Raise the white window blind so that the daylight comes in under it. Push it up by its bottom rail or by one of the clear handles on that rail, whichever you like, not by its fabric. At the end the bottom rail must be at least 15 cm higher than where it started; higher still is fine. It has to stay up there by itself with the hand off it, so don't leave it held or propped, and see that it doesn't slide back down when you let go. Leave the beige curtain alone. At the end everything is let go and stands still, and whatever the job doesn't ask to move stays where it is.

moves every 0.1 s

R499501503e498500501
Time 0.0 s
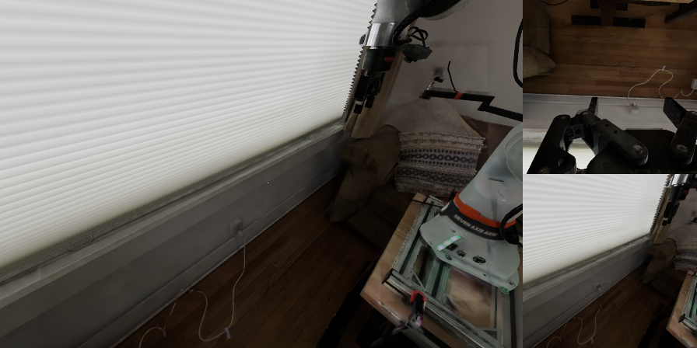C537 R583548400504600495431500428089e668461323

R498505512502500500500e493498504
R495511526504501500500e484496508
R492519543507501500500e474494514
R492528560509501500500e465493522
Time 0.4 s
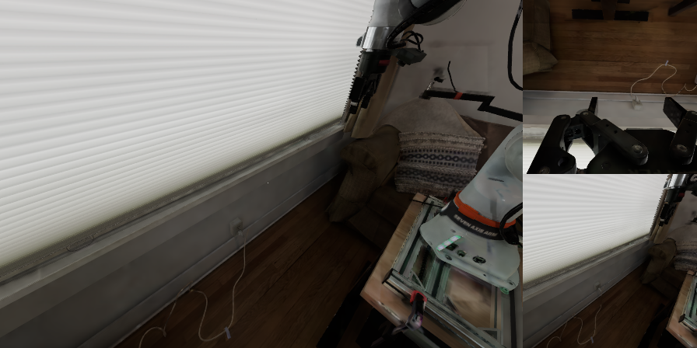C537 R581551406502600499429501429089e664461325

R492536573511500500500e457493531
R492543582512499500500e453494541
R493549588512498501500e452497551
R493553591511497502500e455500561
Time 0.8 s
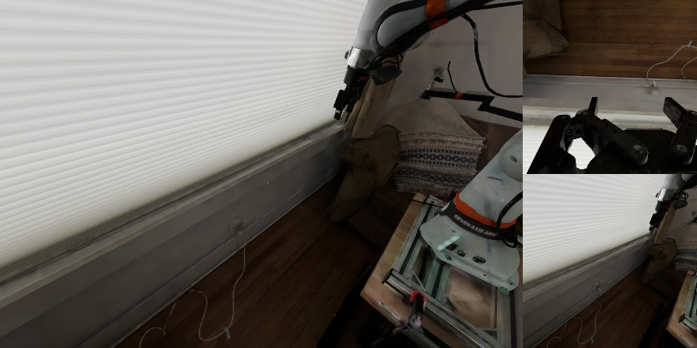C537 R580563429500599512428509431089e653459334

R494556591511496504500e459505570
R494558590510495506500e466510577
R495559586510495509500e475516581
R496559581509495511500e484521583
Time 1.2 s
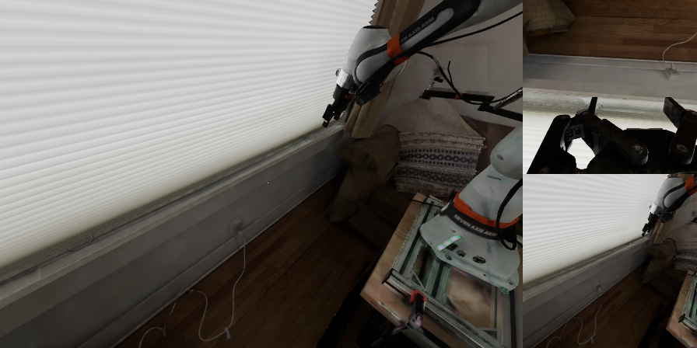C537 R580581453493597523429511430089e644461354

R498556576510495513500e495526583
R498550569509496515500e507530581
R497542562509497517500e516532576
R496534555509498518500e522534568
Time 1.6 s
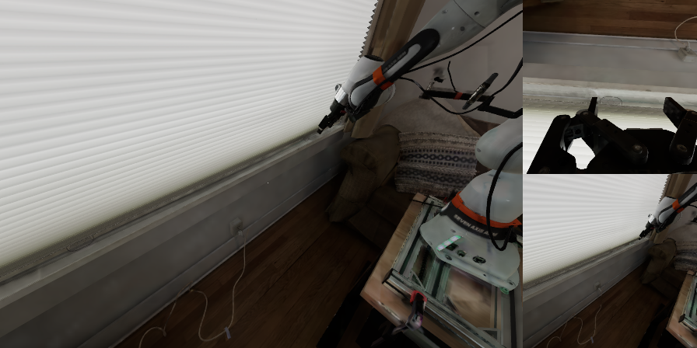C537 R582596471478592532429507430089e644468375

R496525548510498518500e525533559
R497517542510499517500e527532550
R497511535509500515500e526528540
R497505528507500512500e522524531
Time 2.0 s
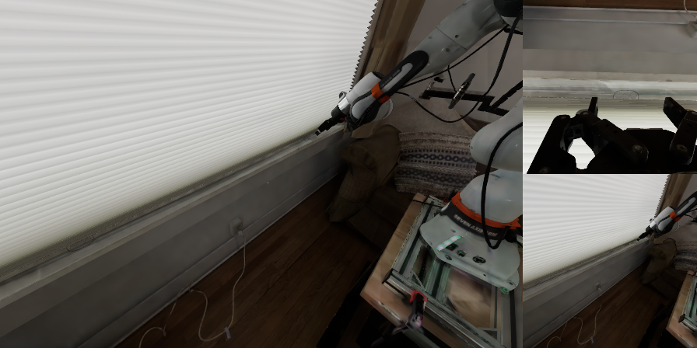C537 R583602482465585540428502431089e651476388

R496501521505500509500e516517521
R495498514503501506500e509510512
R494496510502500504500
R494495506
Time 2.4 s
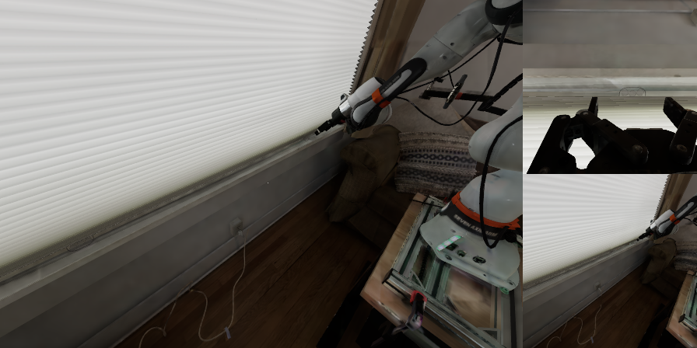C537 R583604485460582542427500431089e654480393

R495495505
R497495505
R498496506
R499497505
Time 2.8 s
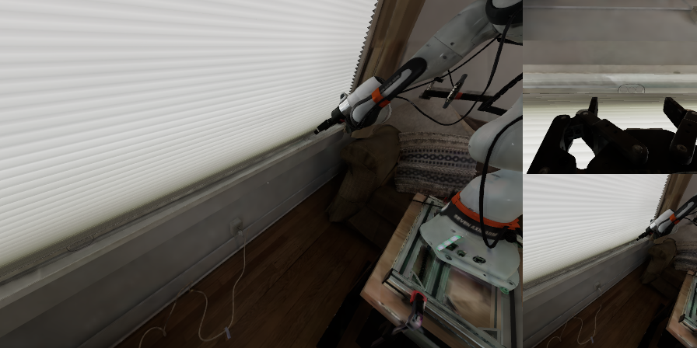C537 R582603486460581542428500431089e654480393

R499499504
hold
hold
hold
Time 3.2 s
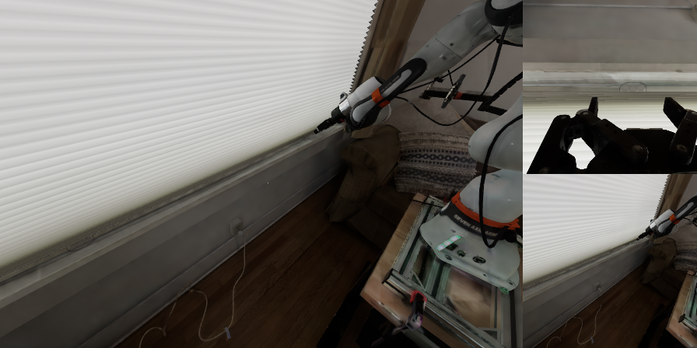C537 R582603486459581542428500431089e655481394

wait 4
R492509502
R484518504
R476529508
R470537512
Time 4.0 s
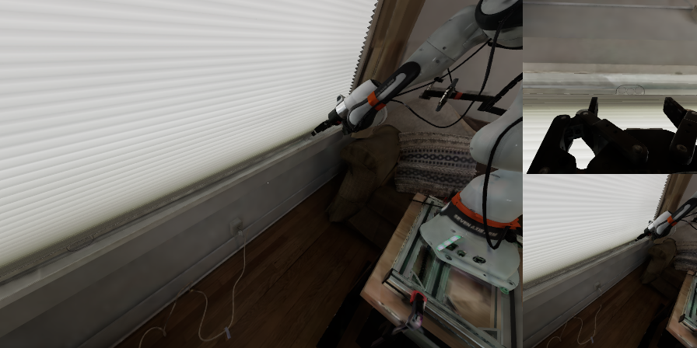C537 R578607487459581542429500430089e651483396

R473535513
R477533516
R482530518
R488523517
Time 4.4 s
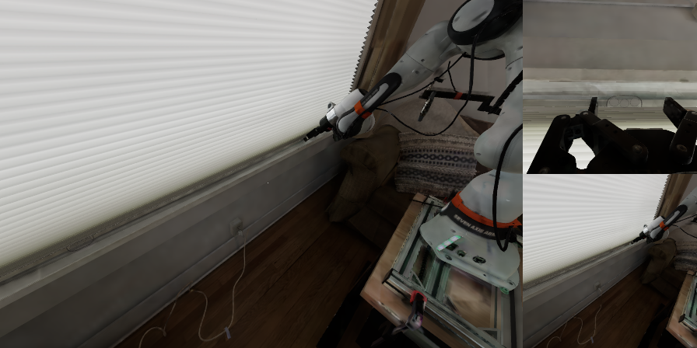C537 R571616489458581541429499429089e644491402

R492518515
R495512511500502499494
R498507509500502499494
R499504506500502499488
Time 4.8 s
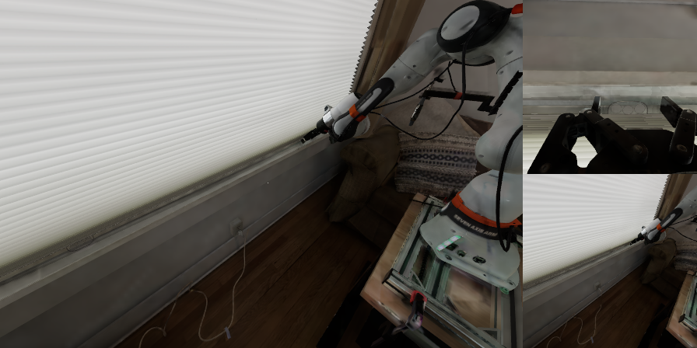C537 R569619492458581542429499430082e642494404

R500503504500501499493
R501503503500501499487
R501503503500501499493
R501503502500501499460
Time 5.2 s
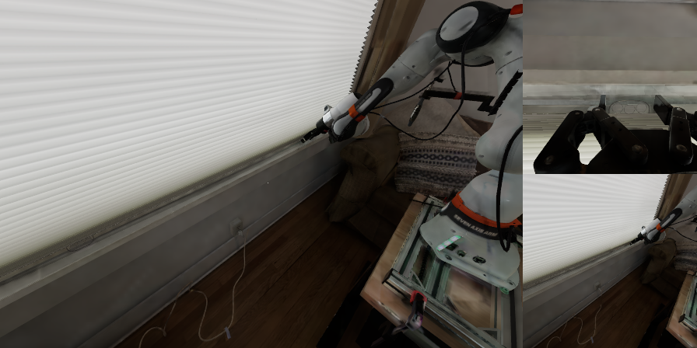C537 R569619492458581542428499430067e642495405

R501503502500501499460
R500502501500500499460
R500501501500500499460
R500501500500499499460
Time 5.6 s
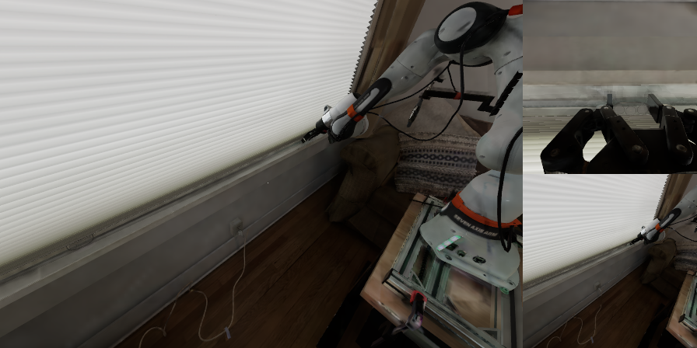C537 R569620493459581542428499431051e641495404

R500501499500499499460
R501501499500499499460
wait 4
R501494499
R501486498
R501471498
R501455498
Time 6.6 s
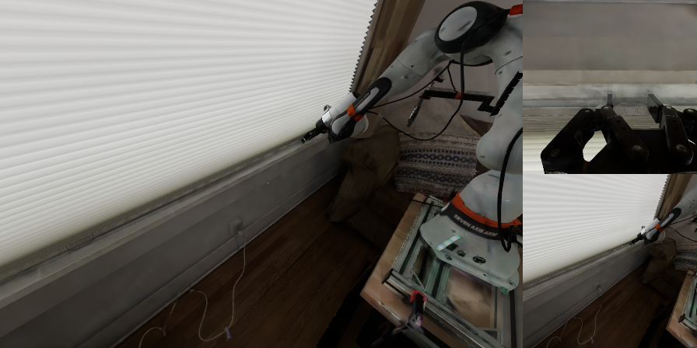C537 R569619493460581541428500431051e642494404

R501434498
R501417498
R503429496
R506427493
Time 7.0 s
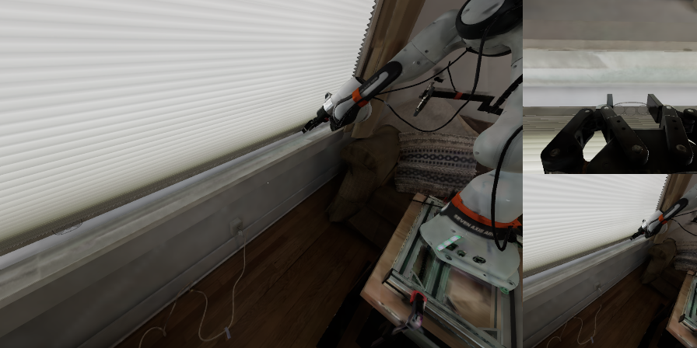C537 R567604494459582541429499430051e646486398

R508426491
R508420492
R508414492
R508418492
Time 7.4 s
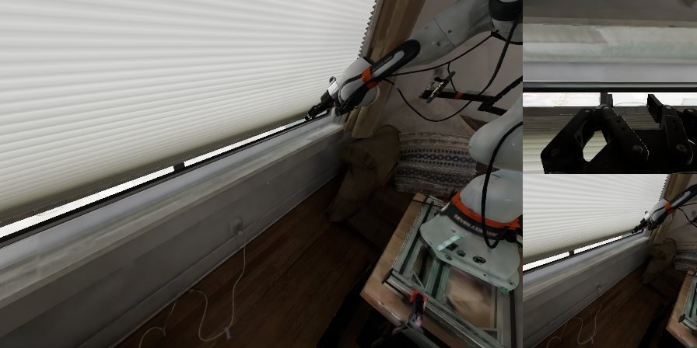C537 R567586494458581540430498429051e652478391

R508425492
R508441492502502499490
R508454493502502499490
R507469494502502500525
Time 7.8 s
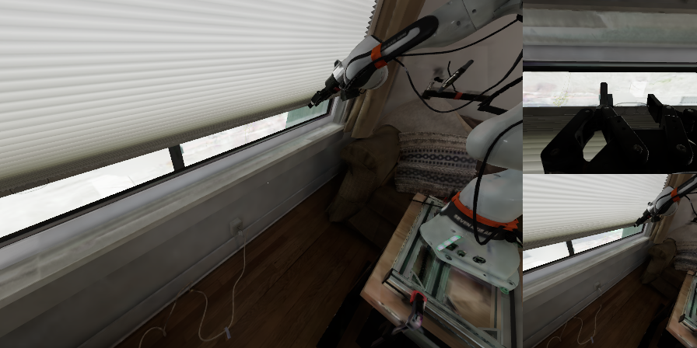C537 R568571493458582540430498429051e655472383

R506478495502502500525
R505484495502502500525
R505488496502503499519
R506491496501503499510
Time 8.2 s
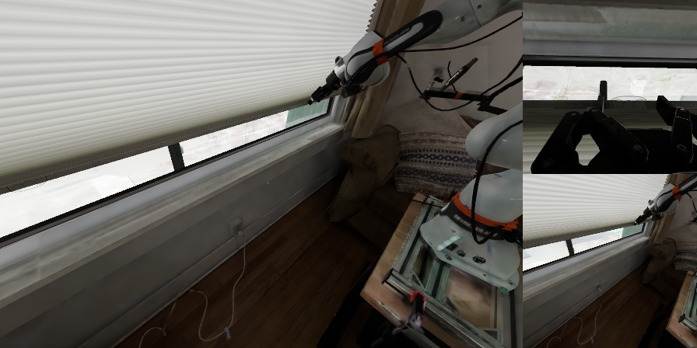C537 R568568493458581541430499429075e655471381

R507493496501503499500
R507495496500503500500
R506496496500503500500
R504498497
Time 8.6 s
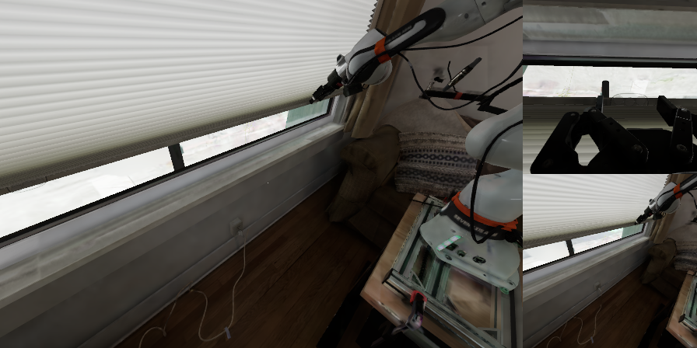C537 R569566492459581542429500429075e655470379

R502499498
hold
hold
R498500502
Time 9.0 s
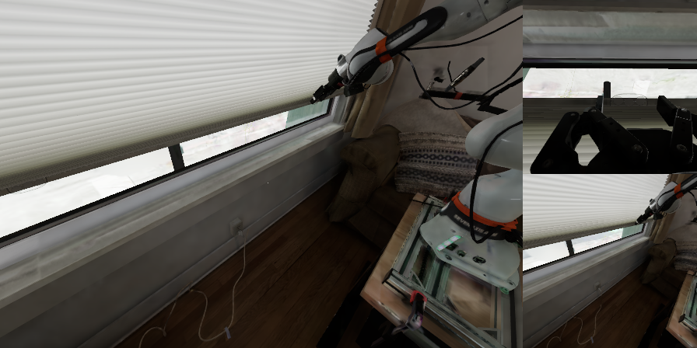C537 R570566491460581542428500431075e655469378

R504492496499500499514
R511484489497500497514
R519476481495500495512
R525471475493499492500
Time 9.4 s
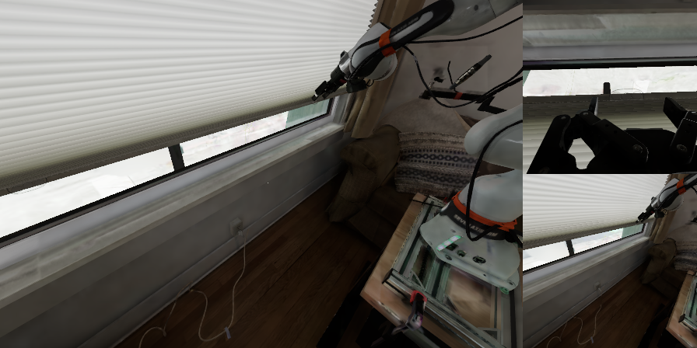C537 R572562489460582540427497432089e655467374

R525473476494498491500
R523477479496497491500
R516486486498497492500
R511492492499497494500
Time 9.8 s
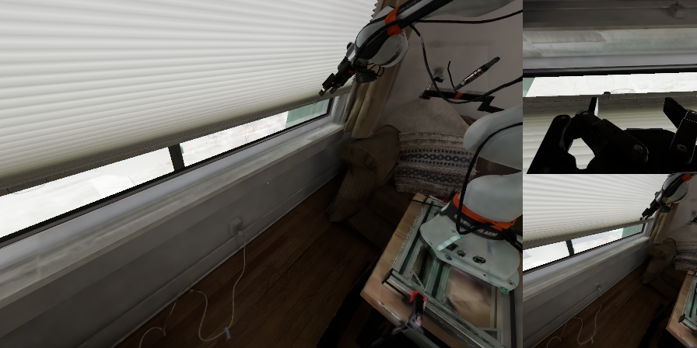C537 R577556483465587536426498432089e651463363

R506496496500497496500
R503496499500497498500
R502495501500497499500
R501494502501497499500
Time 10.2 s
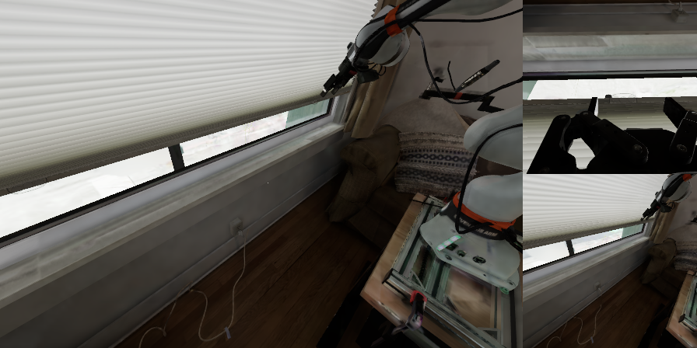C537 R578556482467587535427499432089e649462361

R500494502
R498494502
R497495502
R498495502
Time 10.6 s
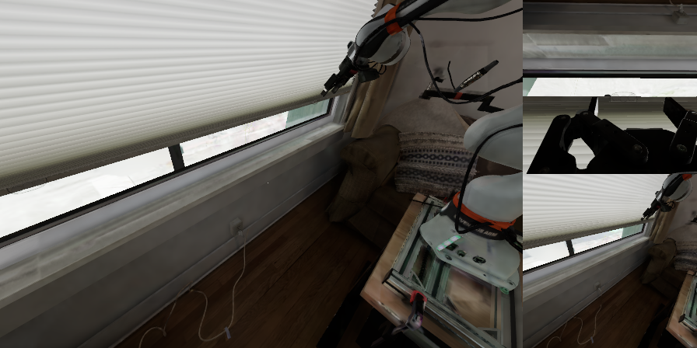C537 R578555483467587535428501431089e649462360

R498497501
hold
hold
hold
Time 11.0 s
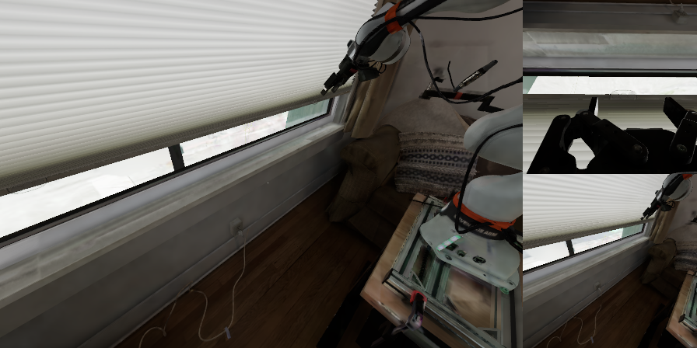C537 R578555483467587535428501431089e649462360

hold
hold
hold
hold
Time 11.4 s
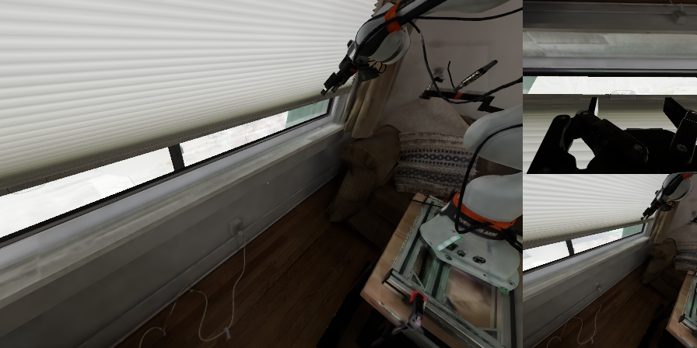C537 R578555483467587535428501431089e649462360

hold
hold
hold
hold
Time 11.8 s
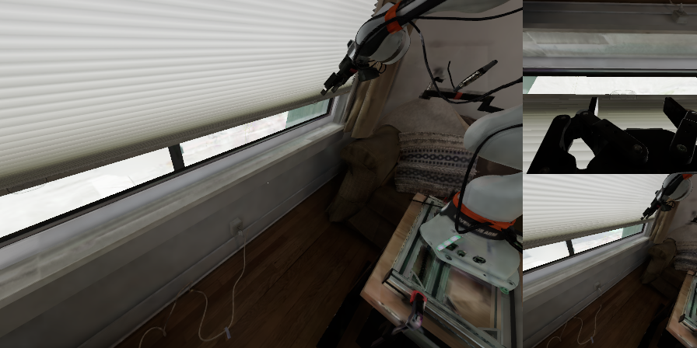C537 R578555483467587535428500431089e649462360

hold
hold
hold
hold
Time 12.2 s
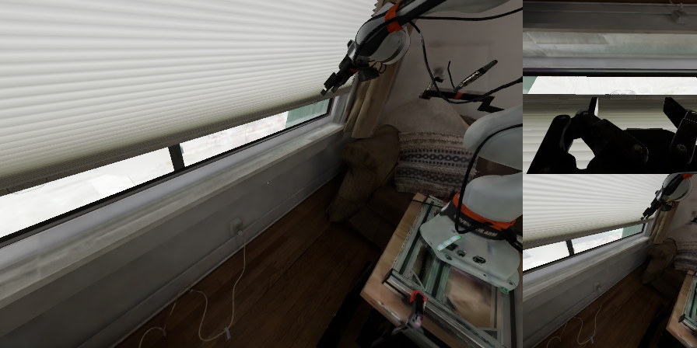C537 R578555483467587535428500431089e649462360

done
